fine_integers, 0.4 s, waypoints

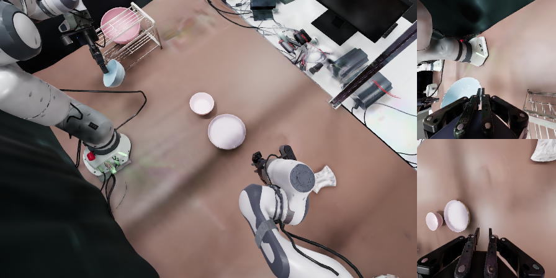R 405 21 148, 7 30 -95, -25 -92 -31, 26. L 180 749 217, -20 -62 -76, 0 78 -63, 6. Camera 139 4 1053, 21 24 -95, 76 -64 0
40489,2082,14799,-28082,3664,-473,2641,18027,74894,21731,-981,-27836,9898,584

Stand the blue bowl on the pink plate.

40485,2099,14777,-28074,3659,-470,2553,31504,63680,22985,-6200,-24319,10639,0
